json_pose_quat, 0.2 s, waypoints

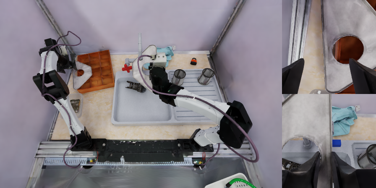R 364 -84 263, 98 1 -17, 2 -100 1, 22. L 488 504 108, 42 11 -90, 25 -97 0, 79. Camera -128 -28 855, 49 3 -87, 1 -100 -3
{"right": {"position": [0.364, -0.084, 0.263], "rotation": [0.003, -0.766, -0.008, -0.643], "gripper": 0.022}, "left": {"position": [0.488, 0.504, 0.108], "rotation": [0.028, -0.966, -0.125, -0.223], "gripper": 0.079}}

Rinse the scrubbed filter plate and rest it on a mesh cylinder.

{"right": {"position": [0.363, -0.084, 0.260], "rotation": [-0.001, -0.769, -0.015, -0.640], "gripper": 0.002}, "left": {"rotation": [0.028, -0.966, -0.126, -0.224], "gripper": 0.080}}
